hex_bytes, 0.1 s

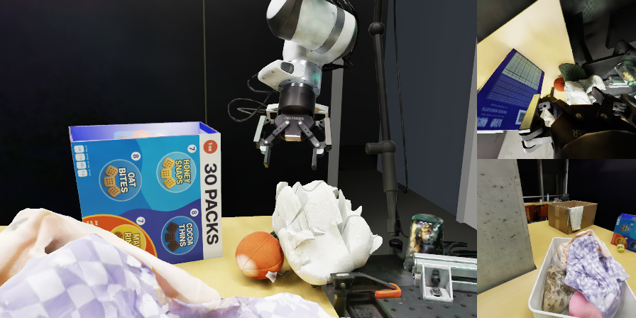R 99 206 843, -15 81 -57, 97 1 -24, 88. Camera 357, 0 22 98, 100 0 0

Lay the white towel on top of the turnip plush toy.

7FD7F8805800800800001
